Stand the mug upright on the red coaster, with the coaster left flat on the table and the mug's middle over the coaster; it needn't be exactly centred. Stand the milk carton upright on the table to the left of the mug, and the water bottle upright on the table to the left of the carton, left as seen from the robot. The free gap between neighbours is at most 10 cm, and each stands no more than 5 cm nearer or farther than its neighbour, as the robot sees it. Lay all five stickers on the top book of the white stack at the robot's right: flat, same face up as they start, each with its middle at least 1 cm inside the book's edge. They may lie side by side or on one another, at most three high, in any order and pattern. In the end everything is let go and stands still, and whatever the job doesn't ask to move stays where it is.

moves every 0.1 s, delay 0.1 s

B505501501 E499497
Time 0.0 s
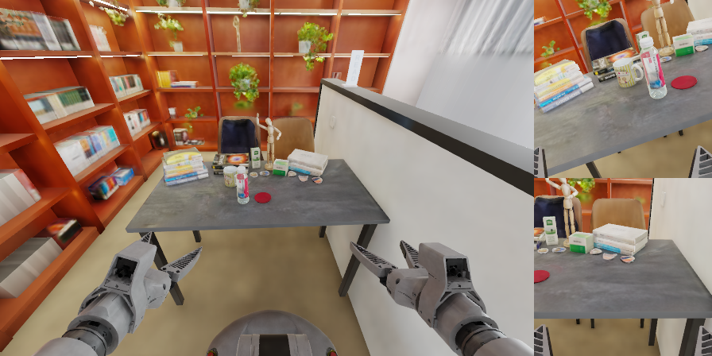C533 R573605334496538592600499505119e555561175 L442603335497539592595530490119e403544184 E500533

B510502501
B515503501
B519504501
B521504501
B521505501
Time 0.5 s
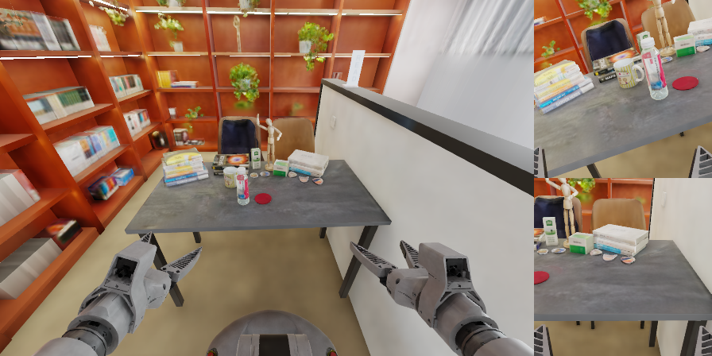C533 R571605334498538592600499503119e551561175 L440603337499539592595530489119e399544186 E500533

B521505501
B521505501
B522506502
B522506502
B522506502
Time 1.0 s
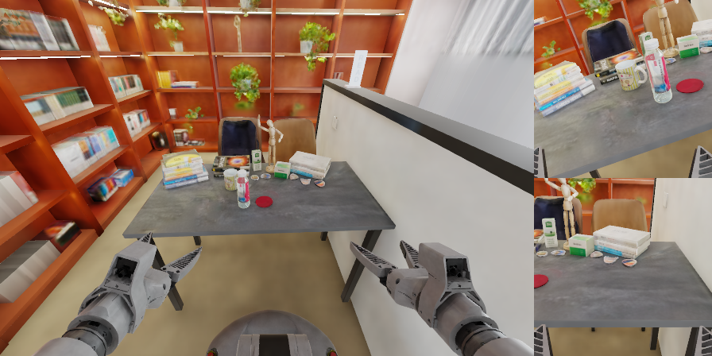C534 R574610336497538592600499503119e554566176 L443607338498539592595530489119e402548187 E500533

B522506501
B522505501
B522505501
B522505501
B522505501
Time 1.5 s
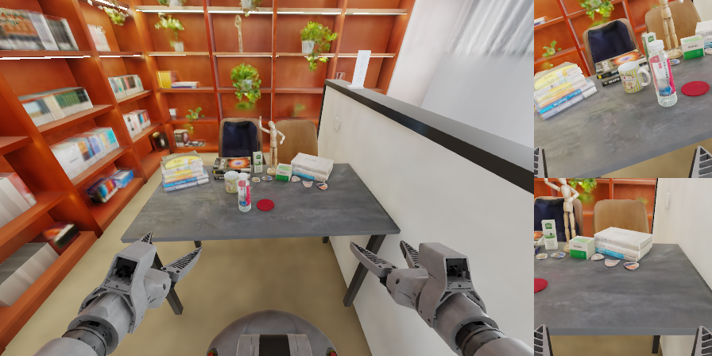C533 R573606334497538592600499504119e554562174 L442604335498539592595530489119e402545184 E500533

B522506502
B521506502
B521506502
B521505501
B522505501
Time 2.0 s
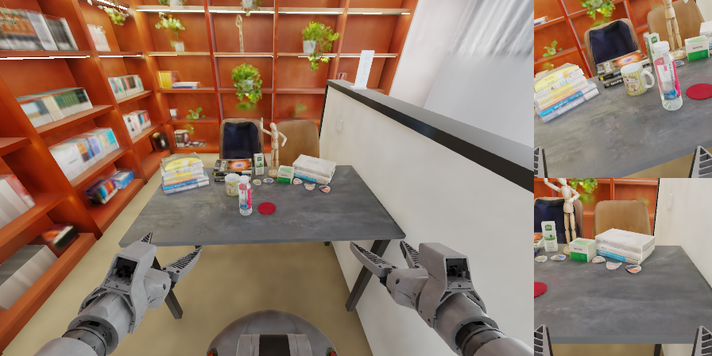C533 R574605333499538592600499502119e552562173 L443603337500539592595530487119e400544187 E500533

B522505501
B522505501
B522506501
B522506502
B522506502
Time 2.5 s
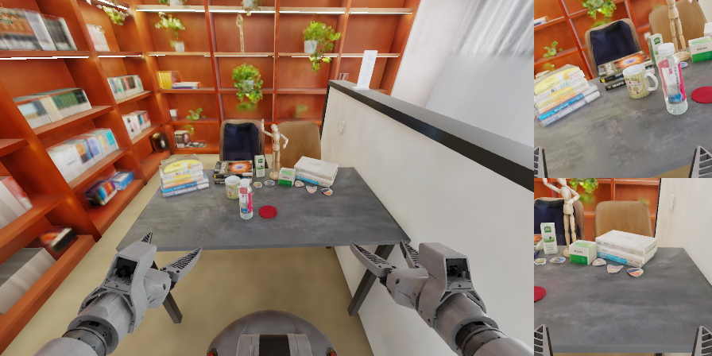C533 R569602336498538592600499502119e548558176 L439599339499539592595530488119e396540189 E500533

B522506502
B522505501
B522505501
B522505501
B521505501
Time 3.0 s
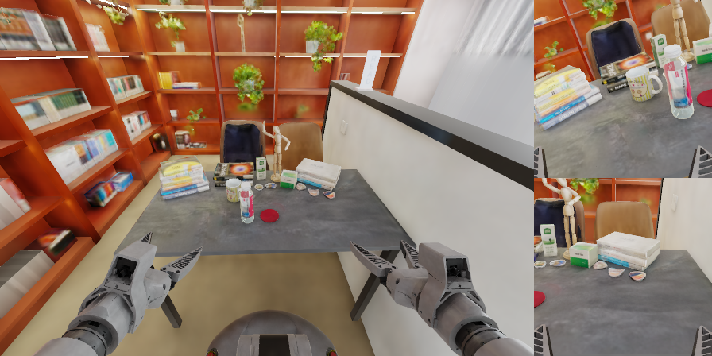C532 R572604336498538592600499502119e551560176 L441601339499539592595530488119e399543188 E500533

B521506502
B521506502
B522506502
B522505501
B522505501
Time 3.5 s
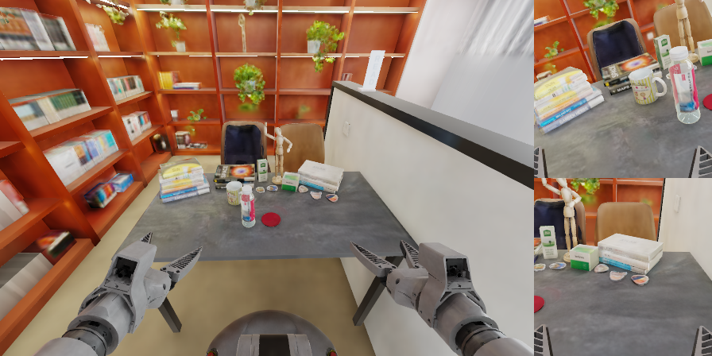C533 R572602336497538592600499504119e554558176 L442599338498539592595530489119e402541187 E500533

B522505501
B522505501
B522506502
B522506502
B522506502
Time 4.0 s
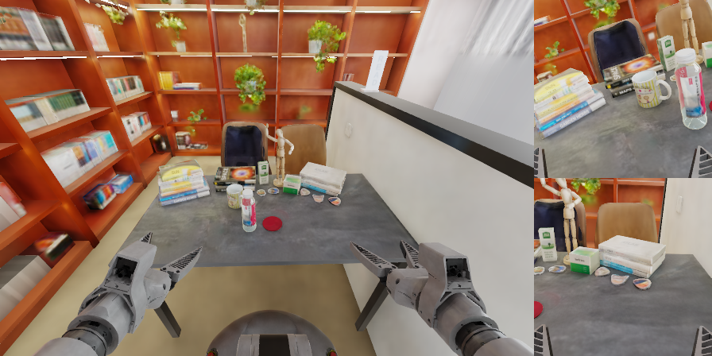C533 R572604334498538592600499503119e552560175 L441602337499539592595530489119e400543186 E500533

B522506501
B522505501
B522505501
B522505501
B522505501
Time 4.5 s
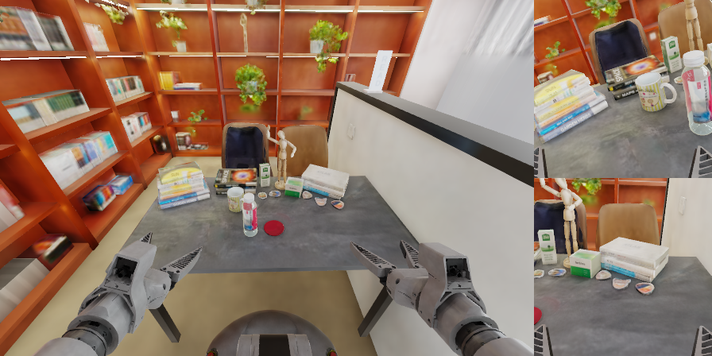C533 R570607334497538592600499504119e552563174 L439604336498539592595530490119e400545185 E500533

B521505501
B521506502
B521506502
B522506502
B522506501
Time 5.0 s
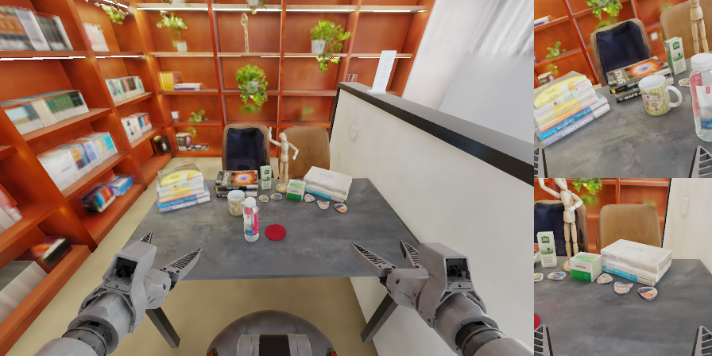C533 R570604336498538592600499503119e550560176 L439602338499539592595530489119e398543188 E500533

B522505501
B522505501
B522505501
B522505502
B522505502
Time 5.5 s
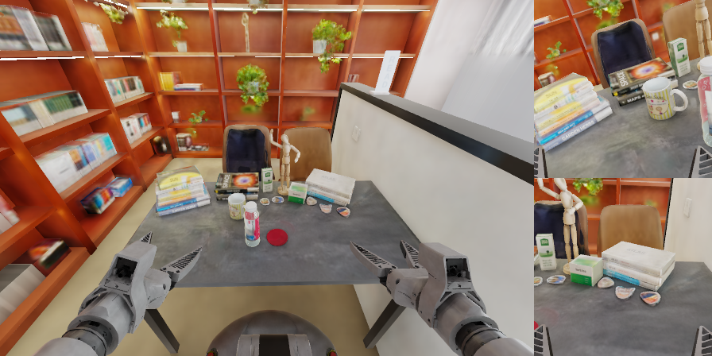C534 R572608332497538592600499504119e553564172 L442605334498539592595530489119e401547183 E500533

B522506502
B522506501
B522506501
B522506501
B522505502
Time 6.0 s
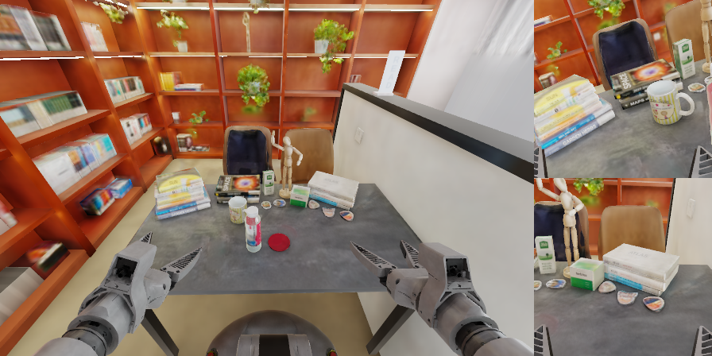C533 R571605332498538592600499502119e550562172 L440603336499539592595530488119e398544185 E500533

B521505502
B521505501
B521505501
B522505501
B522506501
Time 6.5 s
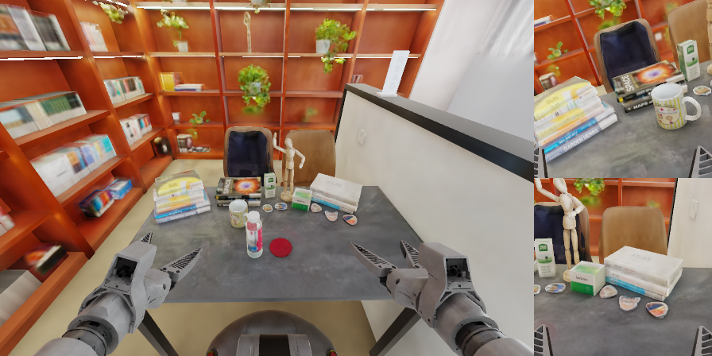C533 R574606330498538592600499503119e554562170 L443604332499539592595530489119e402545181 E500533

B522506502
B522506502
B522505502
B522505501
B522505501
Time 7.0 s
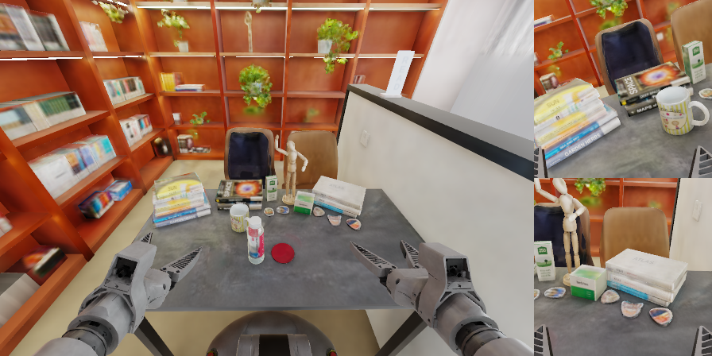C534 R571604331499538592600499502119e549561171 L440602335500539592595530488119e397543184 E500533

B522505501
B522506501
B522506502
B522506502
B522505502
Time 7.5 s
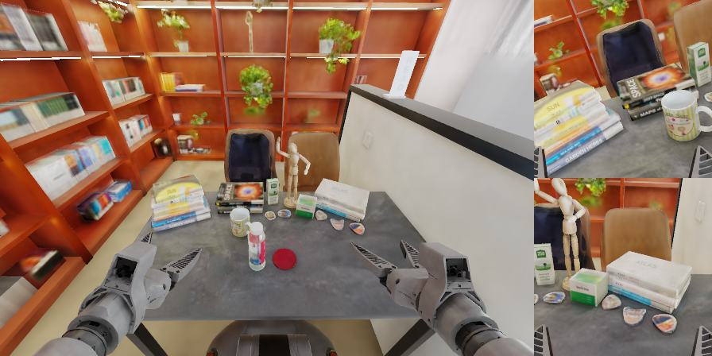C533 R576608335497538592600499503119e557564175 L445606337498539592595530489119e405547186 E500533

B522505501
B522505501
B522505501
B522506501
B522506502
